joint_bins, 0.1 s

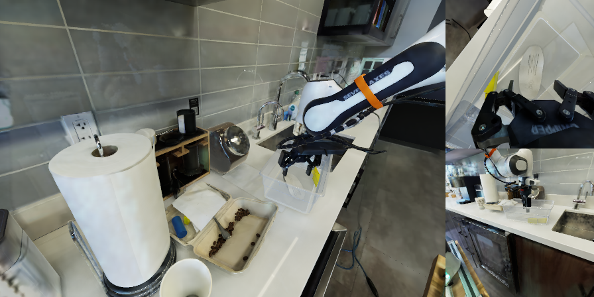R joints 6 7 -10 -129 1 136 27, 530 -39 223, 0 1 -100, 54 84 0, 88. Camera 252 525 635, 70 -53 -47, -59 -80 2

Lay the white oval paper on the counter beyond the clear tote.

128 128 128 128 128 128 129 255
